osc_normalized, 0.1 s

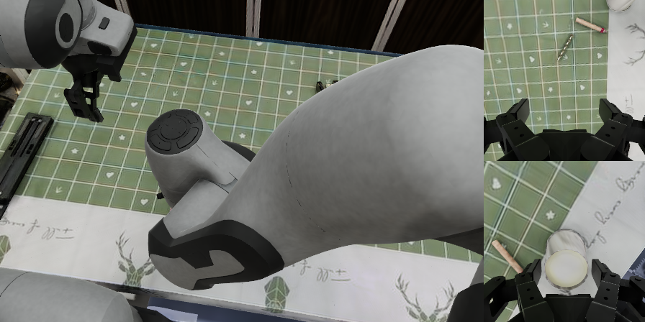R 237 124 84, 0 -1 -100, -84 -54 0, 61. L 384 327 227, 0 0 -100, -100 0 0, 85. Camera 6 -5 812, 45 10 -89, 20 -98 0

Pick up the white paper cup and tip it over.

[0.000, 0.000, 0.000, -0.001, -0.001, -0.005, -0.27, 0.000, 0.000, 0.000, 0.000, 0.000, 0.000, -1.00]
